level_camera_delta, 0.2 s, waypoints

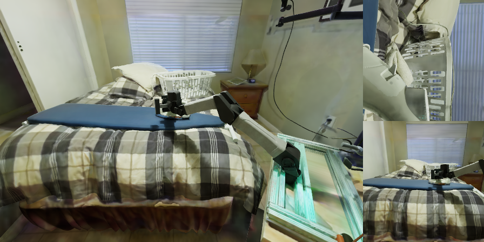R -51 325 938, -31 9 95, -2 -100 9, 54. Camera 572, 0 46 89, 100 -1 0

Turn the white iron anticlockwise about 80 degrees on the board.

R505512512501502500501
